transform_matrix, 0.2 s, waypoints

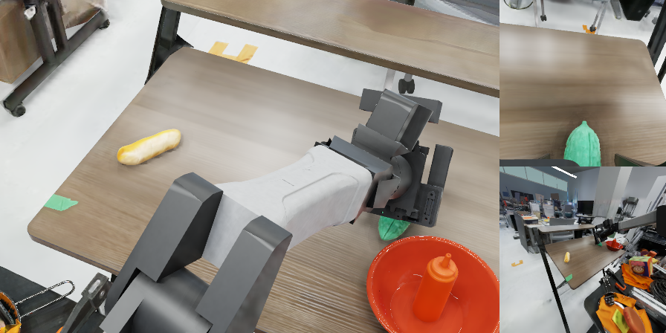R 645 -129 27, 72 -15 -68, 0 -98 21, 74. Camera 98 -190 698, 58 31 -75, 47 -88 0
matrix: 0.698 -0.003 0.716 0.645 0.146 -0.978 -0.147 -0.129 0.701 0.207 -0.682 0.027; gripper: 0.074

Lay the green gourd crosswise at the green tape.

matrix: 0.704 -0.001 0.710 0.643 0.142 -0.980 -0.142 -0.128 0.696 0.201 -0.690 0.022; gripper: 0.056
